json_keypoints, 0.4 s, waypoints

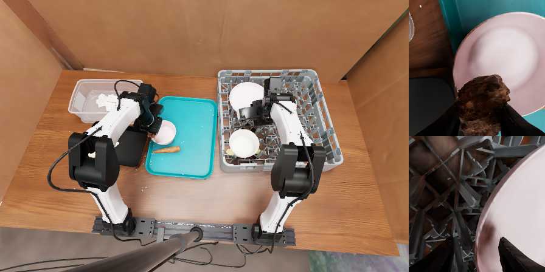R 469 -239 116, 33 8 -94, 91 23 34, 40. L 387 204 88, 4 -2 -100, -23 -97 1, 34. Camera 35 -36 872, 40 2 -92, 6 -100 1
{"right": {"points": [429.7, -249.3, 228.9, 441.8, -246.1, 105.9, 496.5, -232.5, 126.2]}, "left": {"points": [382.6, 205.8, 208.1, 381.0, 177.1, 88.5, 393.8, 230.0, 88.0]}}

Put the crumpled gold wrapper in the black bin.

{"right": {"points": [430.6, -246.5, 281.0, 443.1, -242.3, 158.0, 498.0, -229.1, 178.8]}, "left": {"points": [340.4, 251.9, 209.6, 344.3, 232.4, 89.9, 350.7, 268.2, 89.8]}}
